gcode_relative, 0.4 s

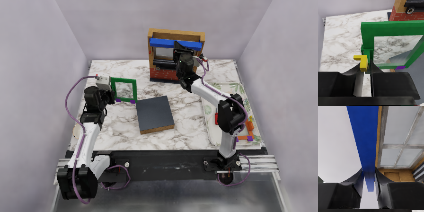R 550 -63 343, 99 -11 6, 6 1 -100, 21. L 340 286 215, 93 -16 -33, -17 -99 1, 12. Camera -167 47 949, 50 -1 -87, -2 -100 0

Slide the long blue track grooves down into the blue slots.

T1 G91 G1 X1.5 Y-0.9 Z1.1 A0.0 B0.0 C0.0 S0.6
T2 G91 G1 X0.0 Y0.0 Z0.0 A0.0 B0.0 C0.0 S0.0
